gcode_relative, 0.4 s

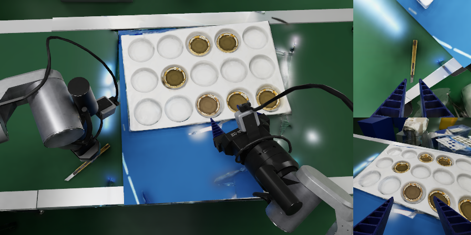R 416 -148 110, 79 40 -47, 45 -89 0, 76. L 327 205 101, -2 3 -100, -69 -72 -1, 25. Camera 163 -17 879, 30 -1 -95, 0 -100 1

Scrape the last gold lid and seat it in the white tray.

T1 G91 G1 X0.0 Y-0.2 Z0.0 A0.0 B0.0 C0.0 S75.1
T2 G91 G1 X0.2 Y0.4 Z0.1 A0.2 B-0.1 C-0.1 S25.5
